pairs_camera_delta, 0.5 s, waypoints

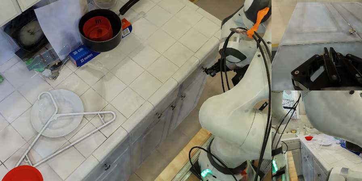R 360 -94 1439, -37 21 90, -67 61 -42, 12. Camera 1077, 0 -49 -87

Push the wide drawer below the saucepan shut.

position x=-10 y=-3 z=+12 rotation rx=-0.7 ry=-0.6 rz=+1.4 grip=-1
